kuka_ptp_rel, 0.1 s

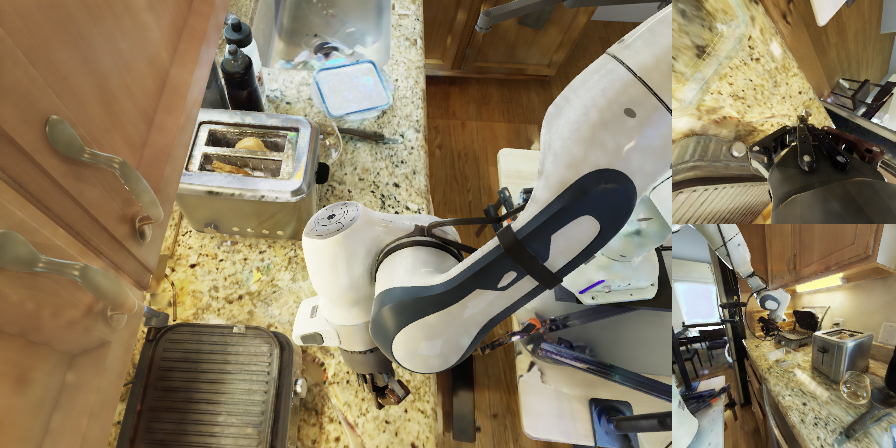R joints 18 9 9 -126 38 128 -45, 427 330 117, -25 44 -86, -65 58 49, 0. Camera 494 400 828, 4 -46 -89, -100 -9 0

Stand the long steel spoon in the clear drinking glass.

PTP_REL {A1 0.78, A2 1.81, A3 0.75, A4 1.48, A5 0.29, A6 0.38, A7 0.20}
